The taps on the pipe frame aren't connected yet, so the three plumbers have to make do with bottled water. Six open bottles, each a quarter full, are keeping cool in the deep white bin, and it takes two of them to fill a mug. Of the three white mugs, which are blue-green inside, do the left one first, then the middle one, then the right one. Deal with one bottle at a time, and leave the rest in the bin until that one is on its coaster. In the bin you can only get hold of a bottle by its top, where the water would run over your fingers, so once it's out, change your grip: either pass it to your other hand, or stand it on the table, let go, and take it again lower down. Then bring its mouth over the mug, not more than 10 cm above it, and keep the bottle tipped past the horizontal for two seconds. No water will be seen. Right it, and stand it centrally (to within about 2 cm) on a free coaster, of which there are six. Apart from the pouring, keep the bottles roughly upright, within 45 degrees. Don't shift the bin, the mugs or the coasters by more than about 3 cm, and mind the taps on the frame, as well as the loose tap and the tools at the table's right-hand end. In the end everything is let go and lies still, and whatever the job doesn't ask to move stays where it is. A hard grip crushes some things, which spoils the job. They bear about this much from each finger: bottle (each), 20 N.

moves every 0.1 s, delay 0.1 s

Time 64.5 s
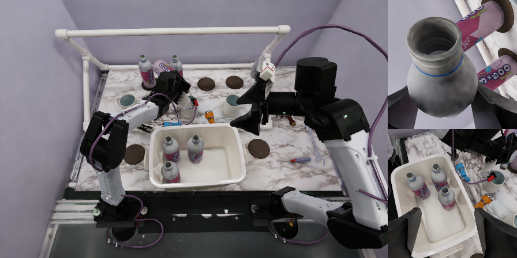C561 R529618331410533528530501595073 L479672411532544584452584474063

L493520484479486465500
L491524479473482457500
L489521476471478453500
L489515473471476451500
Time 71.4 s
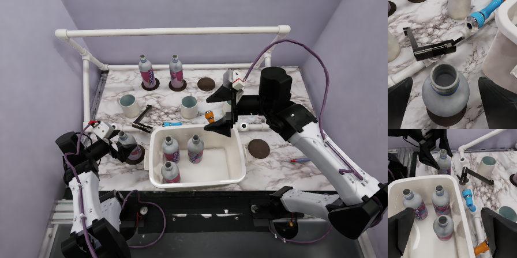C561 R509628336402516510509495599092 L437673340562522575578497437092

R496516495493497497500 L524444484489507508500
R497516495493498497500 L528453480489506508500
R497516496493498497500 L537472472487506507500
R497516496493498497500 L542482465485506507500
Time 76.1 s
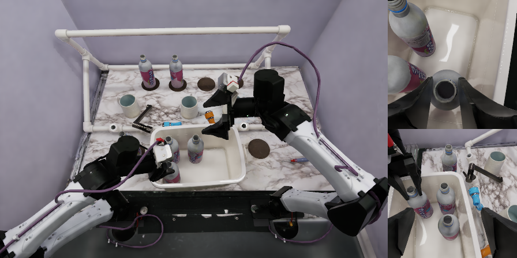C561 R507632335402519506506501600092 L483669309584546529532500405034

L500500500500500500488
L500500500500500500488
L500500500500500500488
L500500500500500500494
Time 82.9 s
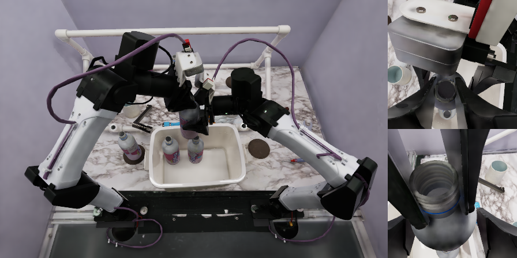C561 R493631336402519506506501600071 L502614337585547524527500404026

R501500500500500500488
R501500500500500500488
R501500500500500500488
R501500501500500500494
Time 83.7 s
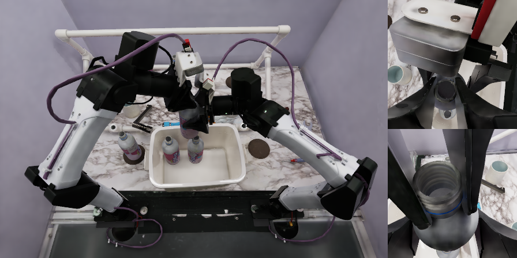C561 R493631336402518506506501600064 L502614337585547524527500404026

L500501500499501500540
L486500493500500499540
L472498485501500499511
L458505490504492498507
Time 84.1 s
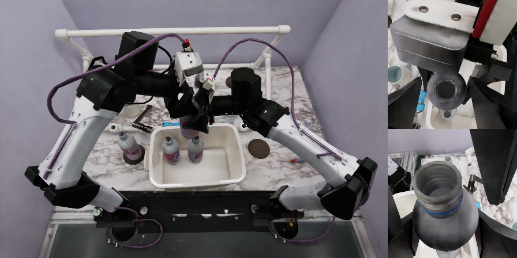C561 R493631336402519506506501600064 L501615337585548524528499404070

L451504494508486497500
R501494516505503499500 L455522502510479495500
R501489532510507497500 L462535515511473494500
R503485556517512497500 L475553522509470494500
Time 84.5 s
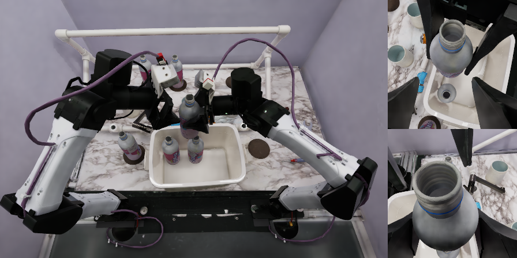C561 R493630337402518506506500600064 L487623334581547535540500408074

R503488574522516496500 L485557527509470493500
R507512587523519494500 L495550525508474493500
R510529595523520492500 L501543518508479493500
R514542595522520490500 L502527511506486494500
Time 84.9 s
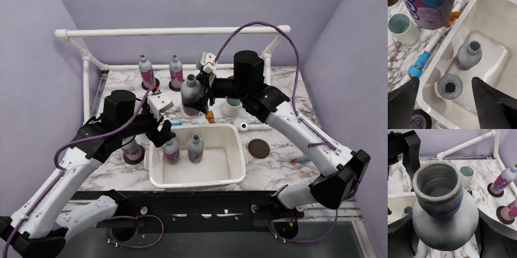C561 R494626355404517523519482596064 L481648335570548553560500420074

R516547593521520490500 L501519505504491496500
R519550587520519489500 L499505501503496498500
R520552582519518489500 L498500496501499500500
R522558578519518487500 L498496497
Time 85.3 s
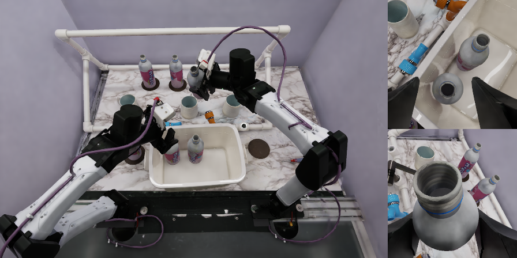C561 R500639381412522543534466587064 L481657335568547556564499424074

R522563576518517486500 L498496497
R521561570522515482500 L498496499
R519556566525513480500 L498496499
R516546555530508473500 L499495499
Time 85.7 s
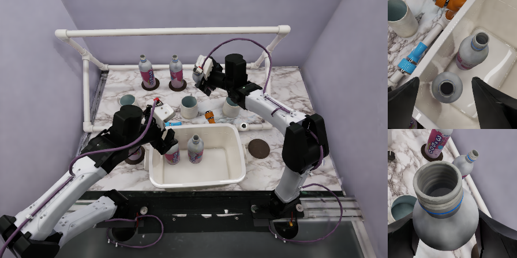C561 R505656401423526558540449576064 L481657335568548556564499424074

R512538546534504468500 L499495499
R509528535536499463500 L499495500
R506520527537496459500 L498496501
R503510520537494458500 L499497502
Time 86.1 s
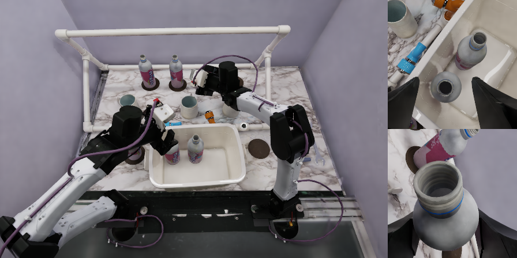C561 R509671414433532567519420557064 L481657334568547556564499423074

R498503514538493457500 L499498502
R493495509538492459500 L499498501
R491490506539492460500 L500498501
R492490504535494465500 L500498501
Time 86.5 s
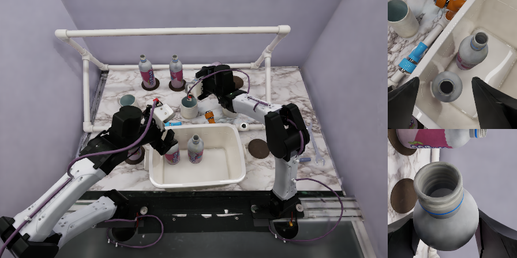C561 R508670416438533572487406532064 L481657334567547557565499424074

R493493501532495469500 L500498501
R493506497519496478500 L500498500
R493515494509496486500 L500498500
R494517495503497492500 L500498500
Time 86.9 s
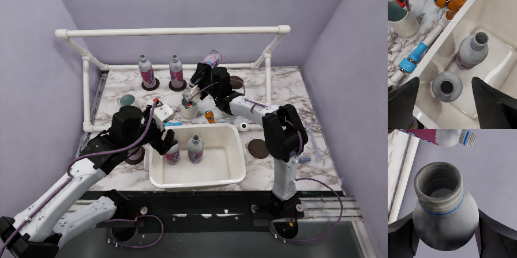C561 R506665416441529576463407506064 L481657334567547557565500424074

R496517497501498495500 L500498501
R497517497500499496500 L500498500
R497517497500500496500 L500498500
R498517497500500497500 L501498500
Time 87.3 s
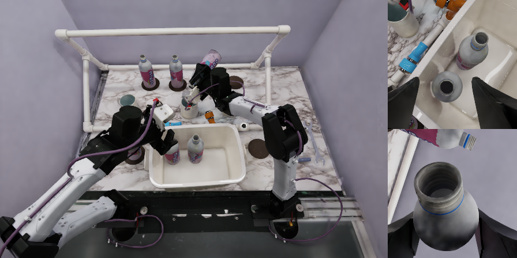C561 R506665416441529575460408504064 L481657334567547557565500424074

R498517497500500497500 L501498501
R497516498 L500499501
R498510500
R499503501
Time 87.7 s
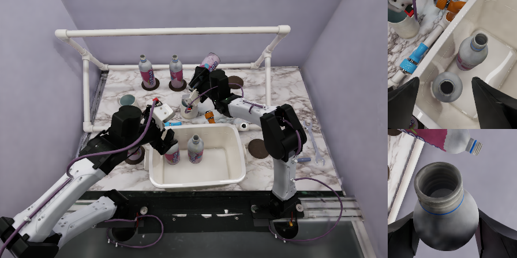C561 R505669415441531574458409504064 L481656334567547557565500424074

R501497501
R502495501
R501496501
R501498500
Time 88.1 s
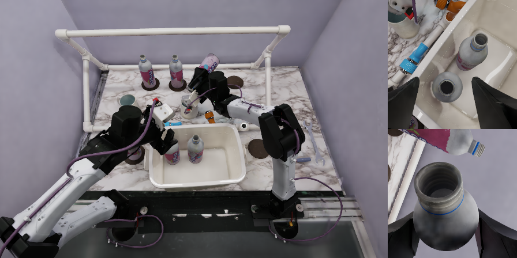C561 R505670415442531575457410504064 L481656334567547557565500424074

R501498500
hold
hold
hold
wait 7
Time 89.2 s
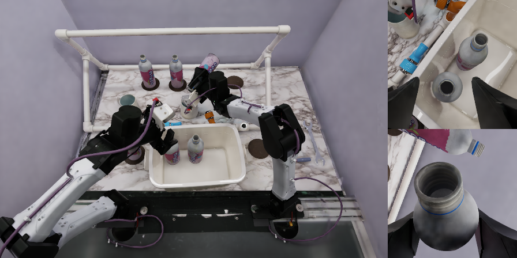C561 R505669415442530575457410504064 L481656334567547557565500424074

hold
hold
hold
hold
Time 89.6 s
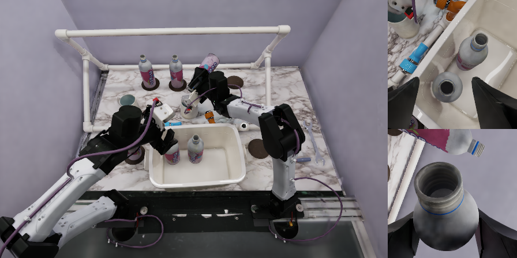C561 R505669415442530575457410504064 L481656334567547557565500424074

hold
hold
hold
hold
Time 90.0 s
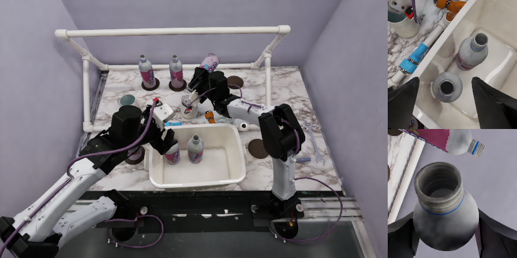C561 R505669415442530575457410504064 L481656334567547557565500424074

hold
hold
hold
R500498500
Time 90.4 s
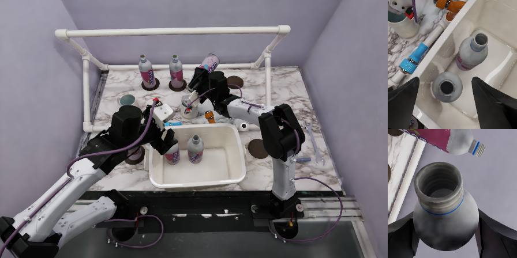C561 R505670415442531575457410504064 L481656334567547557565500424074

R500498500
R500498500
R501502502492503509500
R502505503483506518500
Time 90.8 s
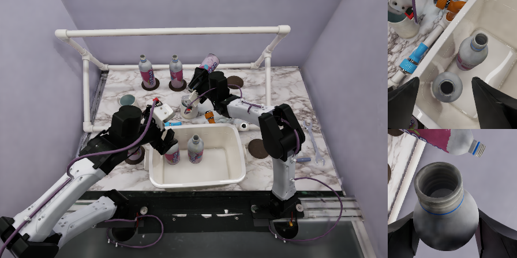C561 R505670415442531575457410504064 L481656334567547557565500424074

R505512502472511528500
R506515500466514535500
R508514497463516540500
R509515493462518543500
